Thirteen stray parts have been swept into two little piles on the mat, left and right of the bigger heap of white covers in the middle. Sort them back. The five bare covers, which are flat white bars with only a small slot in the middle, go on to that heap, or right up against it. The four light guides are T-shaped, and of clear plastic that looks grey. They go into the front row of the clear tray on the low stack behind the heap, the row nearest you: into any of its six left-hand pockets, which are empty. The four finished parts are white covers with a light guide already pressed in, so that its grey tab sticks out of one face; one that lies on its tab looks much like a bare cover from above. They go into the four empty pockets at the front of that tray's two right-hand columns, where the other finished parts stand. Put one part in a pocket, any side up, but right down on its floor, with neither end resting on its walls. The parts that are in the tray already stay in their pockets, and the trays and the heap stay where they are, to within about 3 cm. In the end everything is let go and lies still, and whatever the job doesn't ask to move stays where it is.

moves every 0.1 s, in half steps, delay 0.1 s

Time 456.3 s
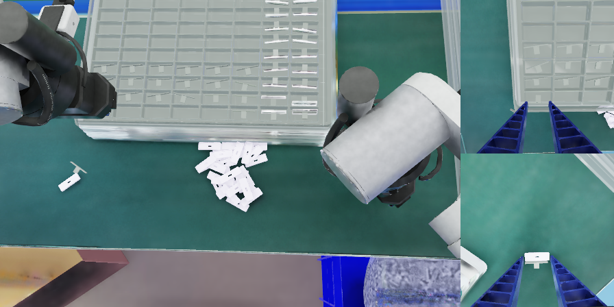C574 R537679289517598513562500422041e561594229 L436659310501598521600499496032e375582278

hold
R500500498500500500488 L500494500500500502514
R500500500500500500488 L500486500500500502508
R500500500502500500492 L500488500
R500500500502500500495 L502494502
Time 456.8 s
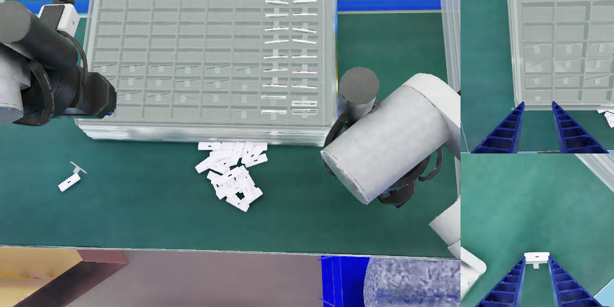C574 R537679289517598513562500422035e561594229 L436658310500598520600501496042e375582278

R500498498500500500495 L500496502
R500498500500500500495
R500500500500500500505
hold
